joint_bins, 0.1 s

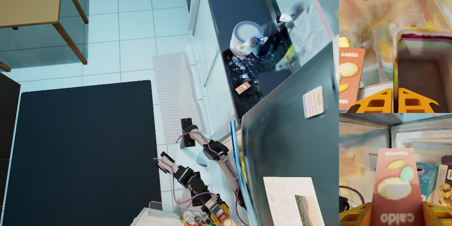R joints -43 9 59 -41 15 -4, 44 -291 322, 52 -84 15, -85 -52 3, 41. L joints -65 131 123 -40 -35 -43, 329 -300 82, 75 -25 -62, -22 -97 13, 2. Camera -166 -89 1248, 4 31 -95, 99 -11 0

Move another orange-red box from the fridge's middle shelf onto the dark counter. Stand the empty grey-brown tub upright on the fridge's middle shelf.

128 128 128 128 128 128 86 131 134 136 126 130 130 0
